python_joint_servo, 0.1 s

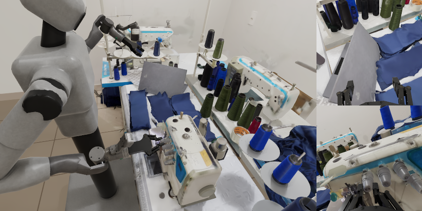R joints -50 16 -12 -118 20 -29 -10, 322 -205 190, 100 1 3, 2 -95 -30, 18. L joints 24 43 -56 -118 -15 60 -71, 361 425 310, 74 -33 -59, -39 -92 4, 72. Camera 194 -655 786, 19 74 -65, 97 -25 0
right.servo_j([-0.872, 0.271, -0.212, -2.059, 0.341, -0.507, -0.181])
right.gripper.move(0.018)
left.servo_j([0.415, 0.744, -0.980, -2.062, -0.259, 1.040, -1.234])
left.gripper.move(0.072)

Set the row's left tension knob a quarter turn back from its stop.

right.servo_j([-0.887, 0.198, -0.158, -2.066, -0.255, -0.354, -0.370])
right.gripper.move(0.003)
